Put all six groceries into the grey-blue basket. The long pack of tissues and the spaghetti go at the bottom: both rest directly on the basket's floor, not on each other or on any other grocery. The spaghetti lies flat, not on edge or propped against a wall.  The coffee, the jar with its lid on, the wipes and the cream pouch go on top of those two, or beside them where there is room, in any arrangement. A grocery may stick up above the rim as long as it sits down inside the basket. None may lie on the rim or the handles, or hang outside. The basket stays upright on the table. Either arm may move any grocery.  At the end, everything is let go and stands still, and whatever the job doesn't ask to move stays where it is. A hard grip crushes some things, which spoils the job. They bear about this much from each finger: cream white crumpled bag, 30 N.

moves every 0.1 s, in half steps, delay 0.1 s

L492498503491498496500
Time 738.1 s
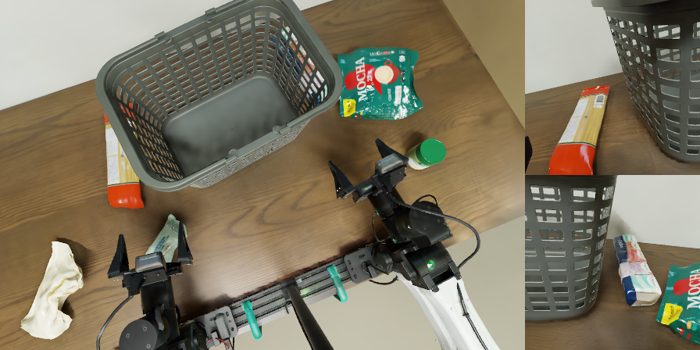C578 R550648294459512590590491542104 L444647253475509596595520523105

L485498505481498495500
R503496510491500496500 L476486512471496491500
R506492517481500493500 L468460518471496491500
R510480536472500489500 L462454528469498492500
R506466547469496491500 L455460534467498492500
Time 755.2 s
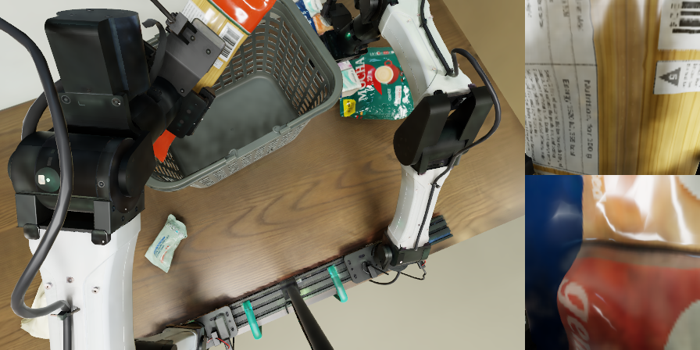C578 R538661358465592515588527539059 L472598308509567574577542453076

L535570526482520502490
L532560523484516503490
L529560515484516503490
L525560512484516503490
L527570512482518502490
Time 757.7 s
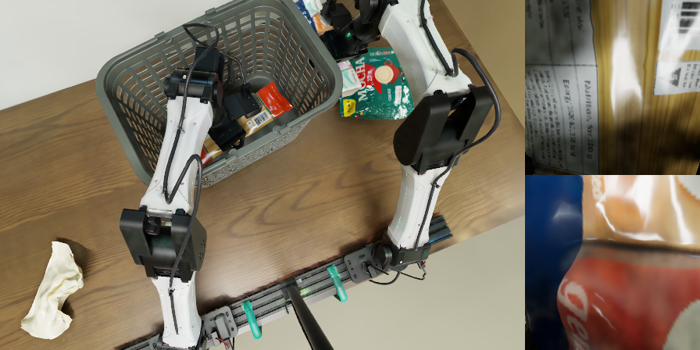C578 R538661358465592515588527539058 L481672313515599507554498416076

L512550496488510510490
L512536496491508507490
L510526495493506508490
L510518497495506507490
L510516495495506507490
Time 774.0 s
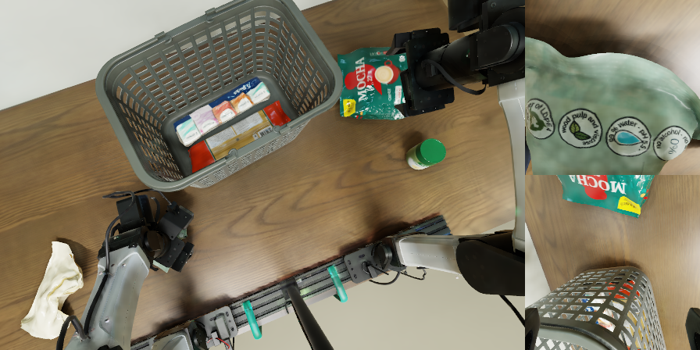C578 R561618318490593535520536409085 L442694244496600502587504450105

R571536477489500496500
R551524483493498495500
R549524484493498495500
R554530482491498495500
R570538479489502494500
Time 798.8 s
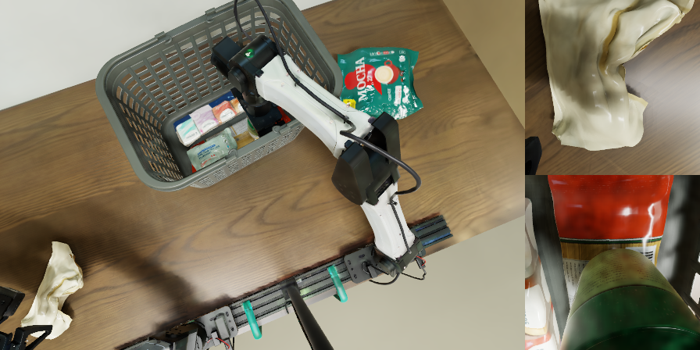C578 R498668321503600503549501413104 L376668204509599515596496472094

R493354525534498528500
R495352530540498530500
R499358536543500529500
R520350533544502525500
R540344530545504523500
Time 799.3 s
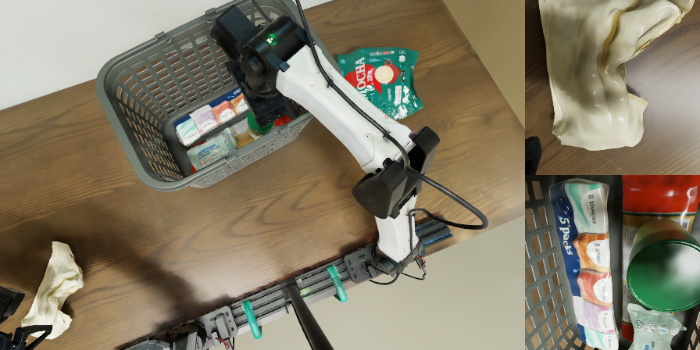C578 R495647325486596522547527416104 L376668204509599515596496472094

R564338522543506521500
R586342511540506517500
R606358497538508512500
R614374492535508509500
R611404484530506505500
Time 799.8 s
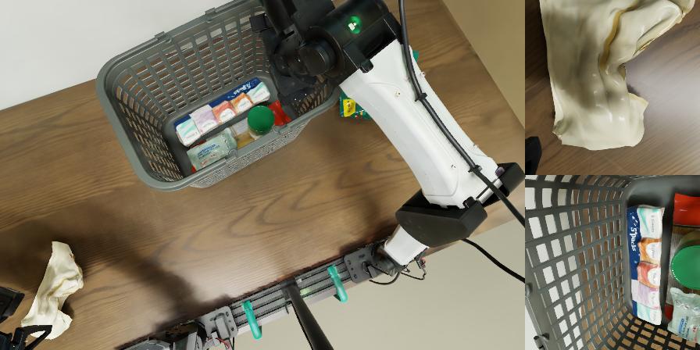C578 R506618329474584547536553424104 L376668204508599515596496472094

R603426483526506504500
R595444480521506501500
R572460484515504499500
R573472483517504500500
R582484480519504501500
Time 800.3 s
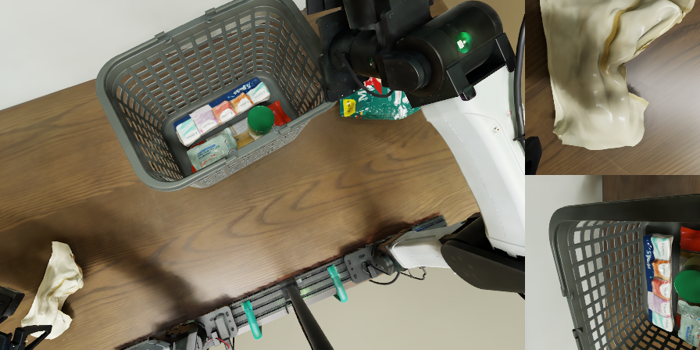C578 R524606327473575560528566430104 L376668204508599515596496472094

R599488471519506501500
R576484473515502501500
R566500473515502501500
R564522477515502501500
R579540472513504500500
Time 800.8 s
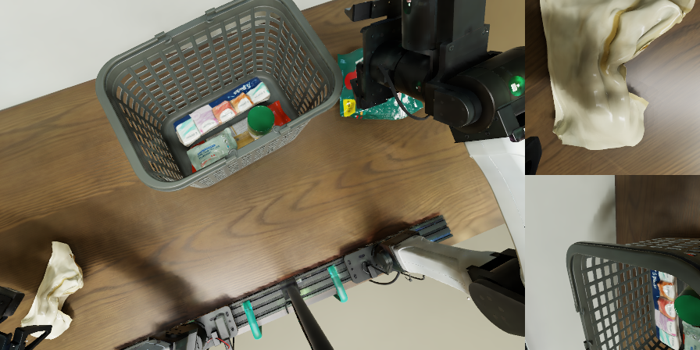C578 R539607325476568569522573436104 L376668204508599515596496472094

R561524474511502500500
R553530473511500500500
R551542479513500500500
R560560476509502499500
R545544478507500498500
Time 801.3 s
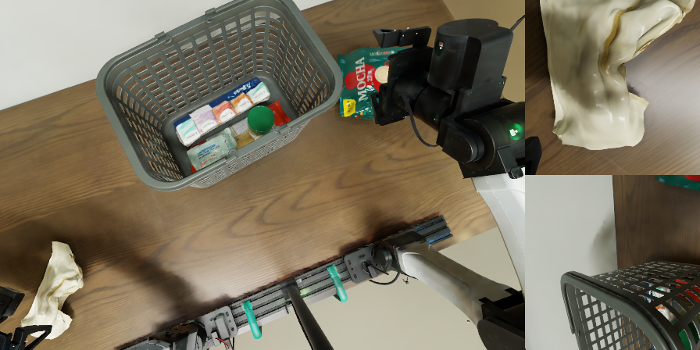C578 R553616322480562576516578440104 L376668204508599515596496472094

R540546479509500499500
R541552481513500500500
R550568476511504500500
R536552479507500498500
R532554478507500498500
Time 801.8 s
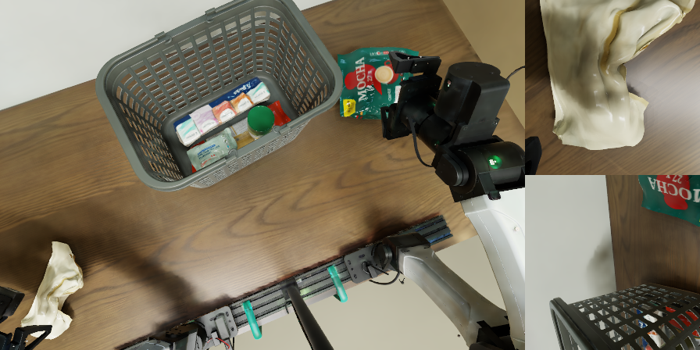C578 R562628321484558580512581443104 L376668204508599515596496472094

R535558481511500500500
R543572478509504499500
R531556480507500498500
R529558481507500498500
R530560482511502498500
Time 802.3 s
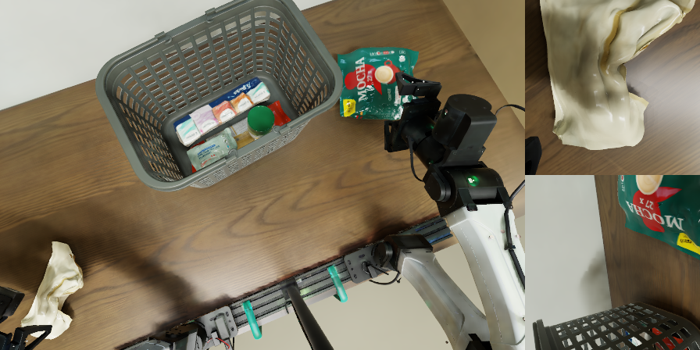C578 R569639319487553584508585447104 L376668204508599515596496472094

R536574477509504499500
R527562480
R527560480505500498500
R528562483510500497500
R532578478507502498500
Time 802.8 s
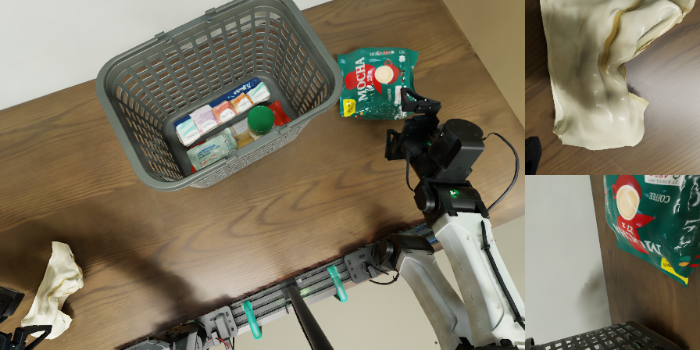C578 R577652318493546588504589454104 L376668204508599515596496472094

R523568479503500499500
R517564483503500499500
R513554488505500498500
R512556485501500498500
R510552485498500499500
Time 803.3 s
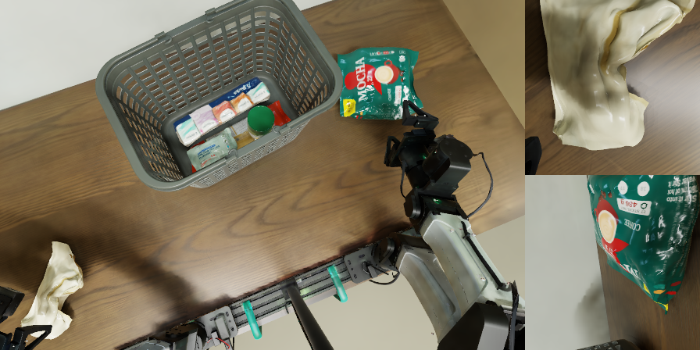C578 R583663317496542591502591458104 L376668204508599515596496472094

R509540486501500498500
R505530487
R502526490
R501520496501498498500
R501522498
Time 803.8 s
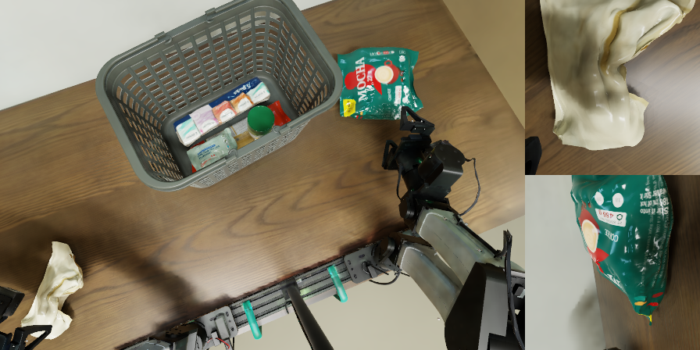C578 R584667317498541591501591459104 L376668204508599515596496472094

R501524496
R501524496500500500500
R500518496
R500516489
R497510486
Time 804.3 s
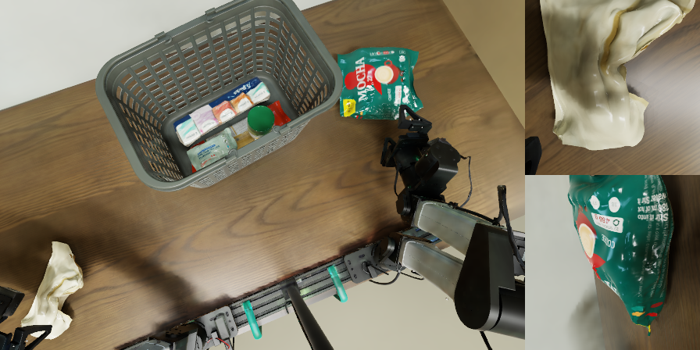C578 R585671319498540591501591460104 L376668204508599515596496472094

R496504488
R498504489
R498504489
R497500492
R500496496
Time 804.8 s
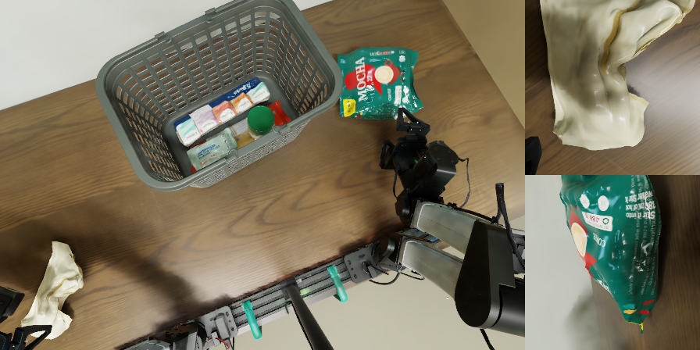C578 R584672318498542591501591458104 L376668204508599515596496472094

R501494498
R500494500
hold
hold
hold
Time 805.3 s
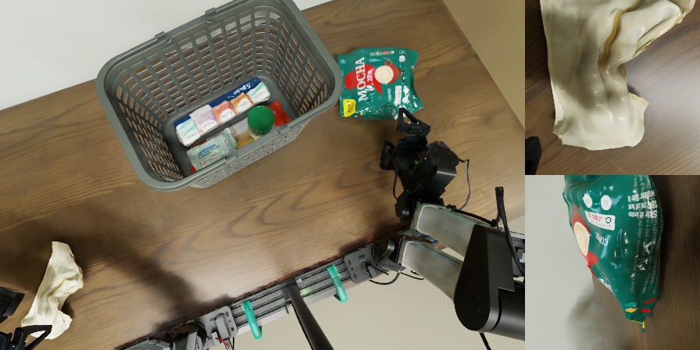C578 R584671318498540592501592460104 L376668204508599515596496472094

hold
hold
L499506502500500500512
L497512503500500500512
L499516504500500500506
L500522506
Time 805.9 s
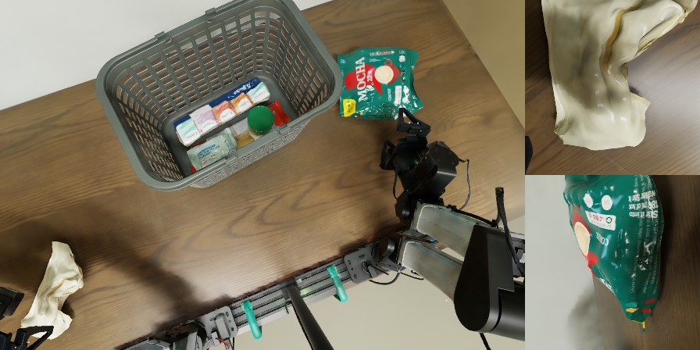C578 R584671318498540592501592460104 L375668204507599515596497472105

L504524506
L510528508500500494500
L512532509499500491500
L516530508499500491500
L516530508500500494500
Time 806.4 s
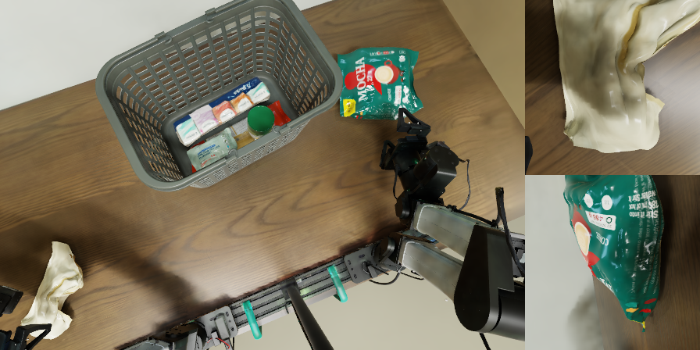C578 R584671318498540592501592460104 L372671204506599515596499472105

L515530510500500494500
L517530511499500491500
L515532510499500491500
L515534510499500491500
L515534510501500492500
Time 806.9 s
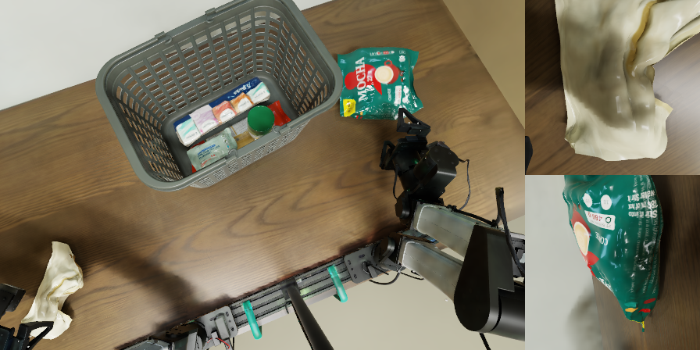C578 R584671318498540592501592460104 L371674205505599515596499473105

L517534511499500491500
L519534512499500491500
L519530512499502491500
L520530510499502491500
L517532511500502494500
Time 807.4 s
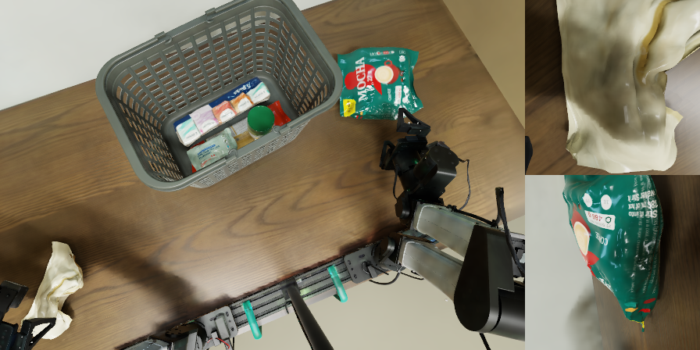C578 R584671318498540592501592460104 L370677205505599515596499473105

L517534511500502494500
L519534512499502491500
L521534512499500491500
L519534512499500491500
L519534512499500491500
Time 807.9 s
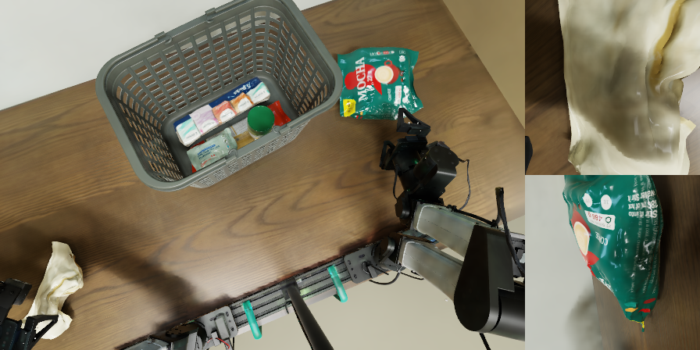C578 R584671318498540591501592460104 L369680206505599516596500473105

L520530510499502491500
L520530510499502491500
L519530512499502491500
L519534512499502491500
L519534512498500493500
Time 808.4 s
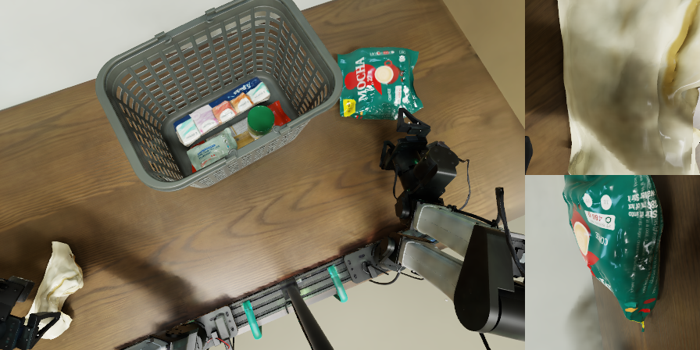C578 R584671318498540591501592460104 L368683207505599516596499473105

L517532511500500494500
L520532510499500491500
L520534510499502491500
L519534512499502491500
L518532513498502493500
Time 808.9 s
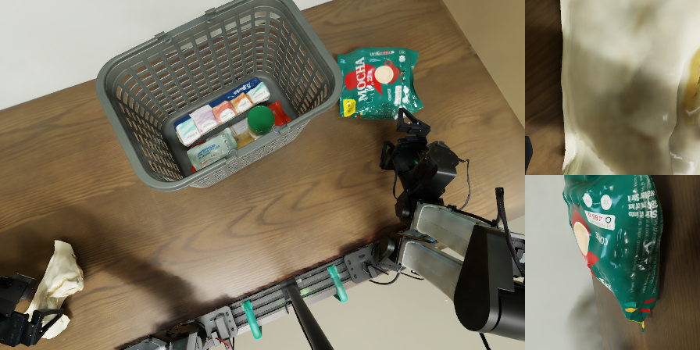C578 R584671318498540591501592460104 L367687208505599516596499474105

L518534513498502493500
L519532512498502493500
L522534510499500491500
L522534508499500491500
L522534510499500491500
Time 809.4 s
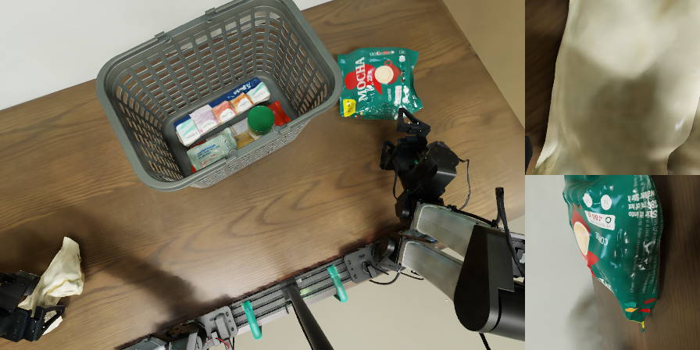C578 R584671318498540592501592460104 L366690209505599516596500473105

L522528508499502491500
L524522509499502491500
L523518507498502493500
L523518507498502493500
L523518507498502493500
L523518507498502493500
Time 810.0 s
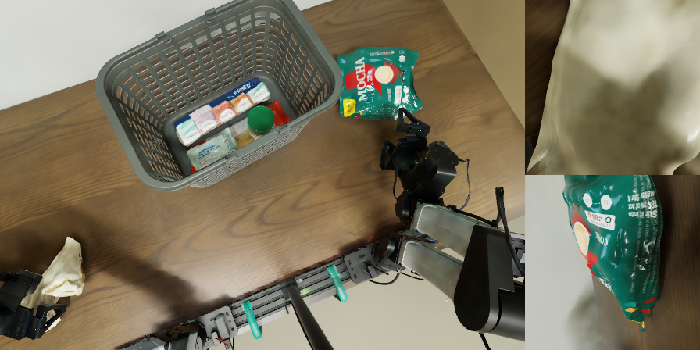C578 R584671318498540592501592460104 L366691209505599516596499473105

L521514506498502493500
L515510501
L509508499
L505506498
L503502499
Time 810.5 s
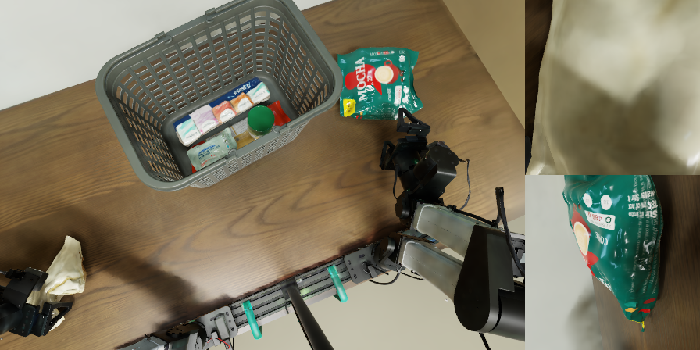C578 R584671318498540591501592460104 L368693210508599515596497473105

hold
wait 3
R500512517 L500500500500500500495
R499522536 L498500499500500500495
R498544551 L500500500500500500494
R497550559 L498500499500500500494
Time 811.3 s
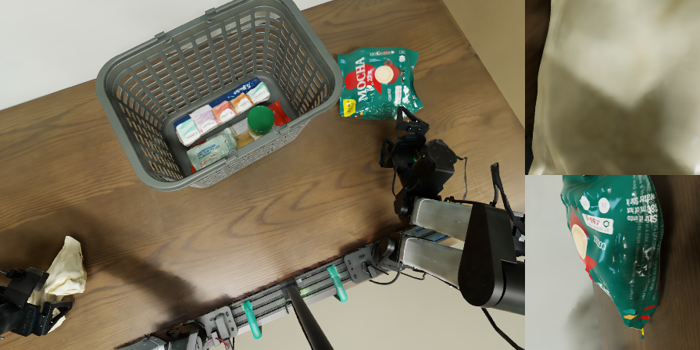C578 R585674322497539592502592461104 L368694210508599515596496473101

R497546565 L498500499500500500494
R497538570 L498500499500500500494
R498516572 L498498499500500500495
R499506570 L498498499500500500507
R500506562 L504470506502496501500
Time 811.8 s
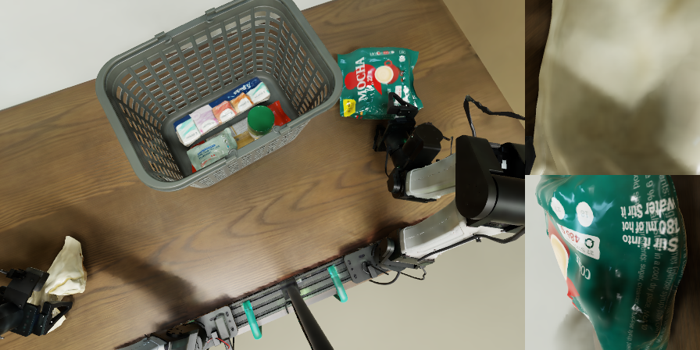C578 R584680334496540592503592460104 L368694210508598515596496473100

R499512553 L509442510504492501500
R498506544 L514416520505490504500
R497502537 L506394530507488511500
R497504531 L499382538509488516500
R498508523 L490400533509488516500
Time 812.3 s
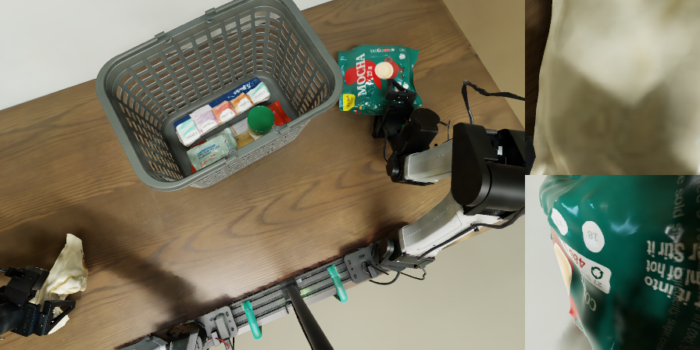C578 R584680343496540592503592460104 L375685212514598515597490477100

R497508514 L488412532511490517500
R496508509 L491420531510490514500
R497508507 L495420530510492514500
R497508507 L489420530511492517500
R497508507 L488426527510494519500
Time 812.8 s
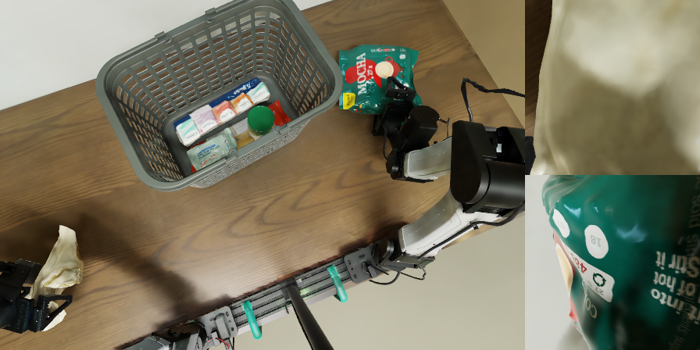C578 R584680344497540592503592460104 L378678216514598517598489482100

R498506506 L486430525511494517500
R499504504 L488434521509494516500
L488436521509496516500
L486436520509496516500
L488436521509496516500
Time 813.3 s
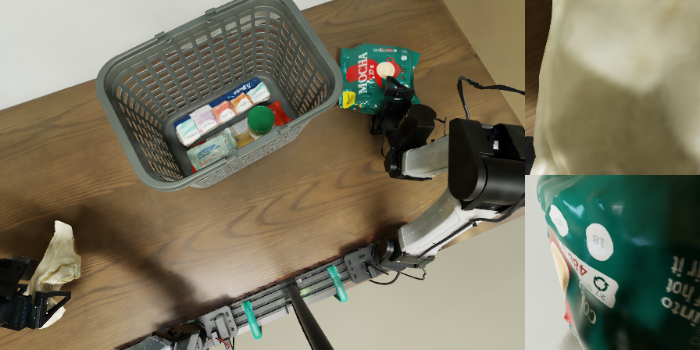C578 R584681345498540591501591460104 L379674218513598517598490484100

L485440518509496516500
L484444515509498516500
L482448514509498516500
L482448513509500516500
L482448513509500516500
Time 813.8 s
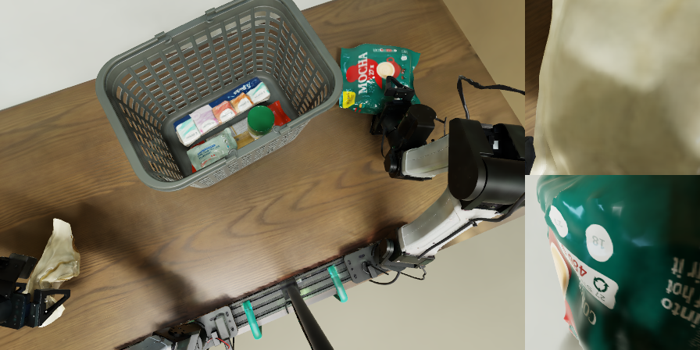C578 R584681345498540591501591460104 L379673219513598518598490485100

L482450513509500516500
L485458511508500514500
L493476508505500508500
L499492504
hold
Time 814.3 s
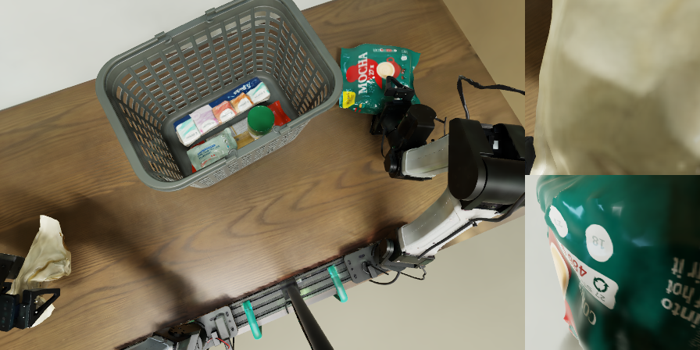C578 R584681345498540591501591460104 L377666221506597522599498485100

hold
hold
R500500500503500499460 L515484516501496498500
R500500500503500499460 L530464535503492497500
R500498500503500499460 L535454543504492500500
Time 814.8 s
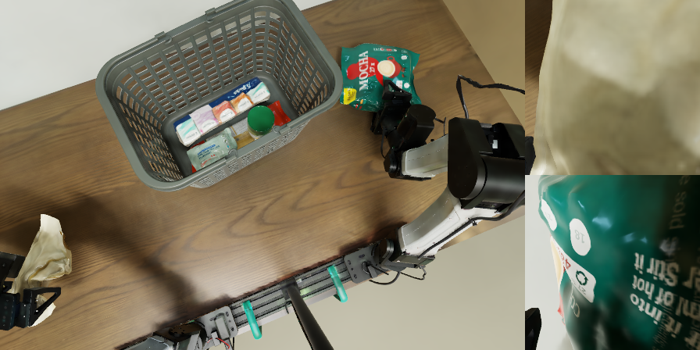C578 R584681345498540592501592460066 L379665223507597522599496486100

R501500498500500500460 L535448548506488500500
R501496498501500498460 L538448546507486498500
R500494500503500499460 L541448550508484497500
R500494500501500498460 L528458538505486498500
R501494498501500498460 L530456539507486498500
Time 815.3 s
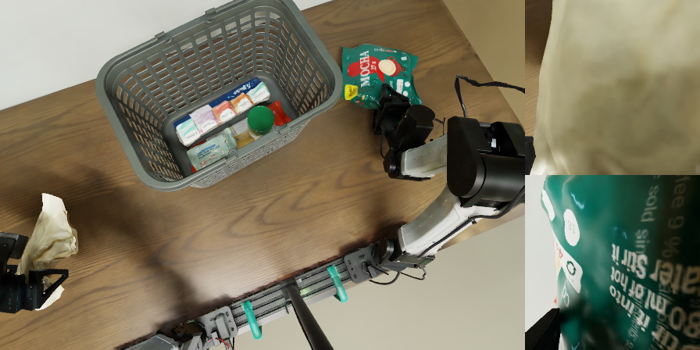C578 R584682345498541591501591459058 L387655232507596526599496490100

R500494500 L533454542507486498500
R500494500 L540448547507486498500
R501494498 L530456539506488500500
R501494498 L533456538507486498500
R501494498 L536456539506484496500
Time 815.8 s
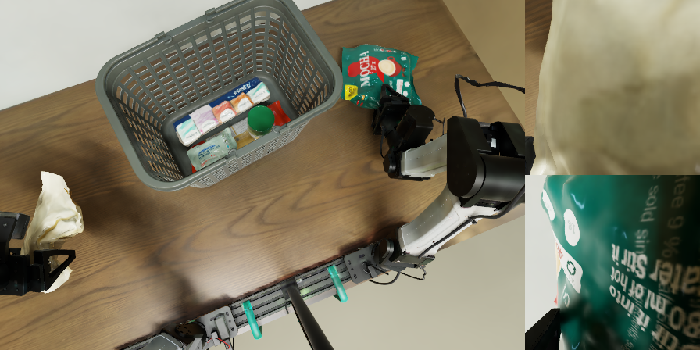C578 R584682345498541591502591459057 L396645242505595530600496495100

R500494500 L543450546506484496500
R500494500 L532458540507486498500
R499466502504498501490 L544446547510484497500
R497440503506496502490 L561434559510480495500
R492398510509494504490 L576418571512478496500
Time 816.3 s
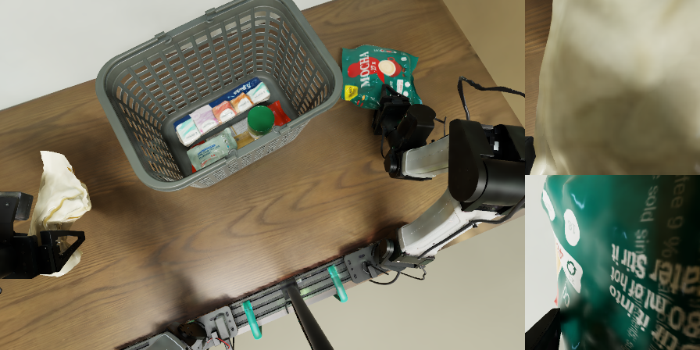C578 R584681344498543590501590457057 L405636250506594534600494501100

R488364519516492504490 L581414575515474495500
R480334531524488505490 L582418572515472493500
R483362540526490504490 L551450545509474493500
R477354545528488504490 L550452544507474492500
R481400533518490504490 L546458543505474493500
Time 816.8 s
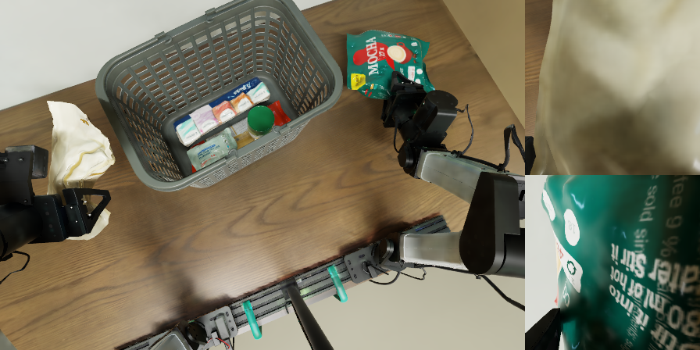C578 R582663344496542591502591458057 L423620265504590544599492508100

R483426528515492506490 L552456550506476496500
R489440528518494504490 L545466545504476495500
R491450524516494504490 L524480533501476498500
R491452524513494505490 L523486536501476498500
R491452524513494505490 L529488543501476498500
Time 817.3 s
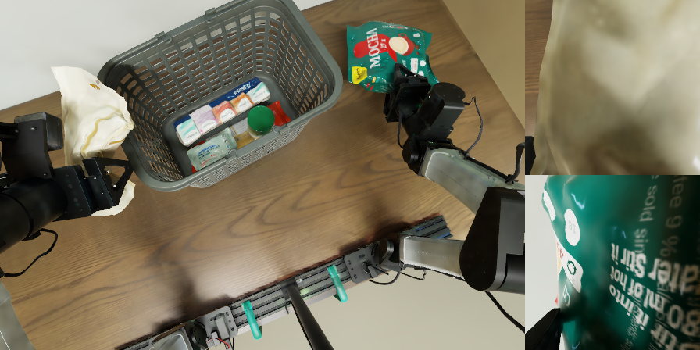C578 R581658345494540591502592460057 L436610273504586551598487515100

R494456521513496505490 L537482555503476499500
R495472513509498504490 L520490548500478500500
R498486506 L519502552498476499500
R500492504 L525508559497474501500
R501494503 L537506567500472500500
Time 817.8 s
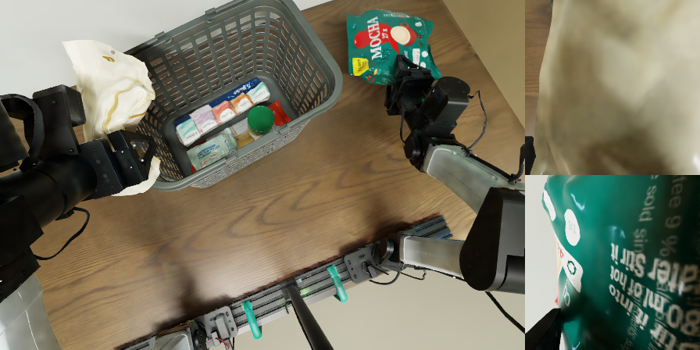C578 R580653347491536593501593464057 L448604281503584555596483521100

R501494503 L522508555499474502500
L513524556497470501500
L515538561495468502500
L524550571493466502500
L512546558493470502500
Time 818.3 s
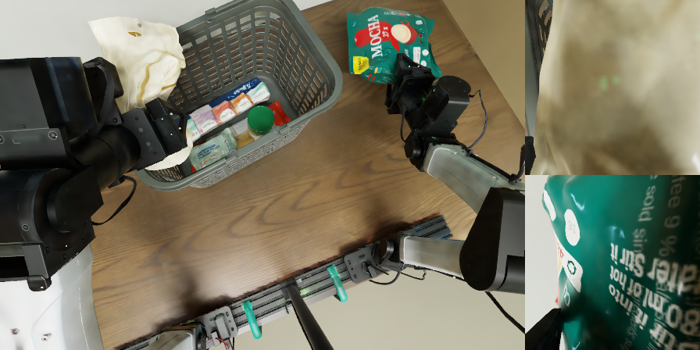C578 R580652348491535593501594465057 L460606291500583555593479531100

L498558551488470504500
L491568548483468504500
L493586553480468503500
L493576542481474504500
L486580531479474505500
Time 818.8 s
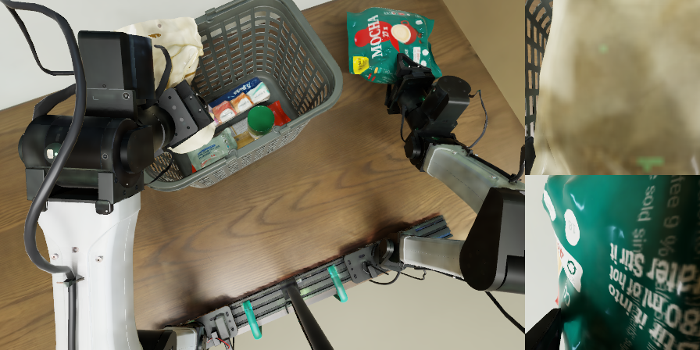C578 R580652348491535593501594465057 L464617299496589546587480546100

L482584525476474506500
L483600523472474506500
L484612520467476507500
L483614511466478506500
L481612504466478506500
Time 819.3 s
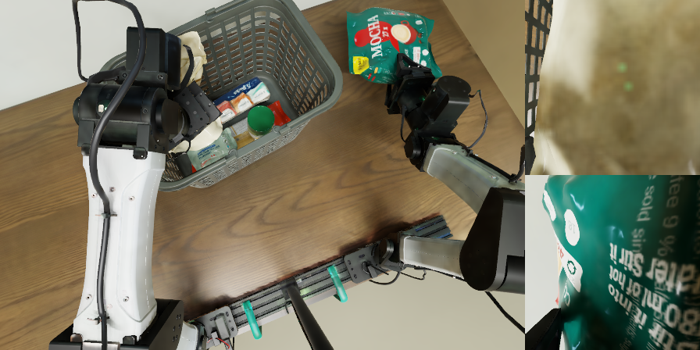C578 R580652348491535593501594465056 L464631302493595531580487559100

L481614499464480506500
L481620495461482507500
L482620491461484507500
L484618492464488506500
L483610487467490507500
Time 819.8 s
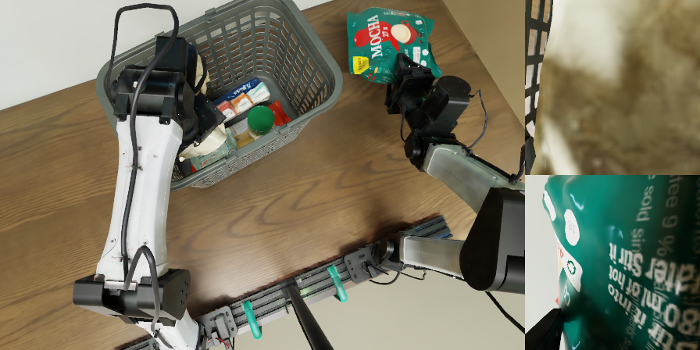C578 R580652348491535593501594465056 L464646301492599514575496567100

L484602485470490506500
L483592487472492506500
L482574491479494505500
L483568489481494506500
L481564488481494506500
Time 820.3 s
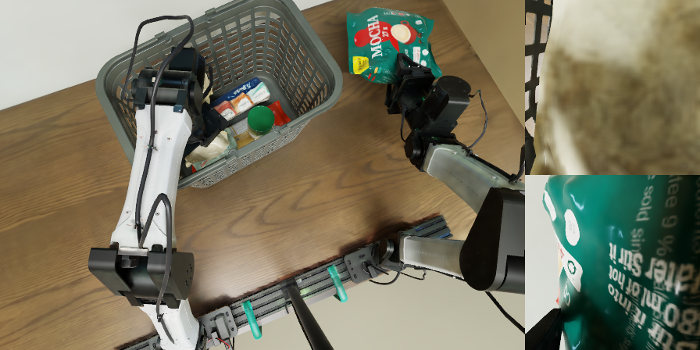C578 R580652348491535593501594465056 L465657300492600503572504569100

L480566490481494506500
L480568490481496506500
L480564490481496506500
L478562490481496506500
L478564490481496506500
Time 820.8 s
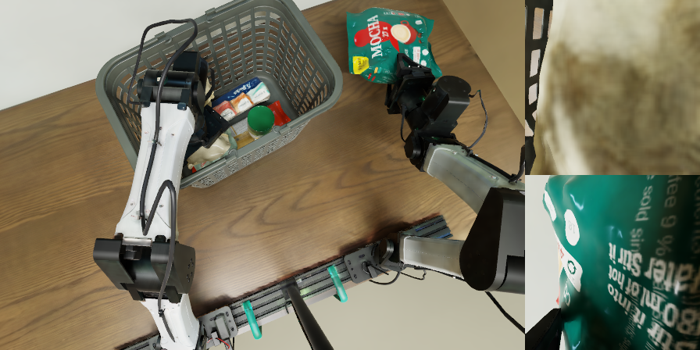C578 R580652348491535593501594465056 L465661300493600498572506570100

L478558490483496506500
L478548490486496508500
L478542490486496508500
L478542490486496508500
L478542492487496506500
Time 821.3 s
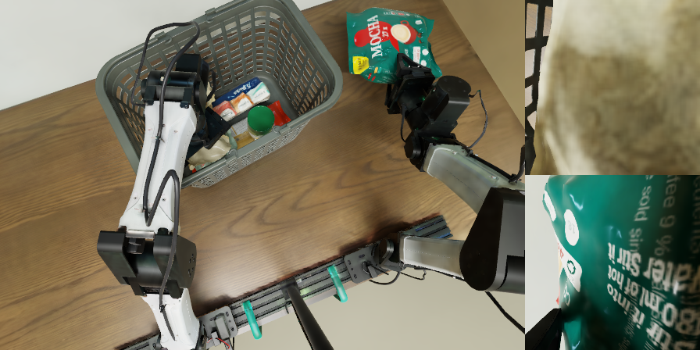C578 R580652348491535593501594465056 L465663300493600497571508570100

L478542492489496507500
L480536490489498507500
L484522492493498506500
L491512496496500505500
L494510498
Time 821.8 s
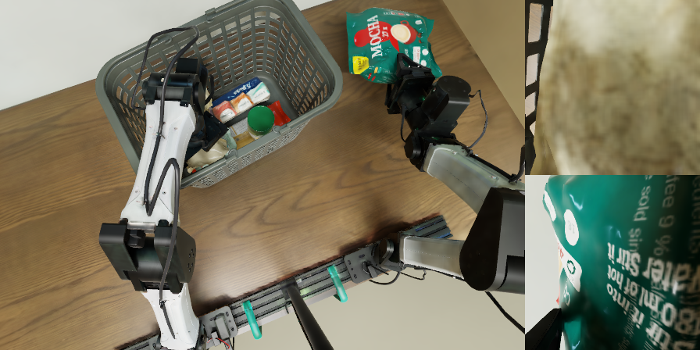C578 R580652348491535593501594465056 L463667299491599492570512571100

L496508499
L498506499
L498504499
L498504499
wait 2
R490472503500498500490 L498502499500500500514
R483444506502494501490 L500502500500500500506
R478430509506494502490
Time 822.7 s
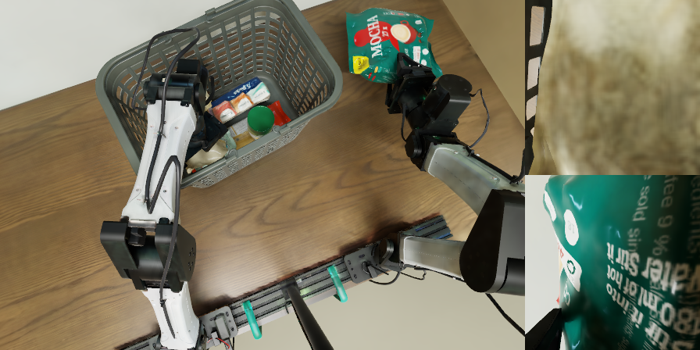C578 R579650348490536593501593464056 L462669299490599491570514570105

R472420511508492501490
R467426507503492503490 L501496498
R466430504500490504490 L501496498
R473448503502492505490 L502496501
R465426502502492505490 L504466501509502499500
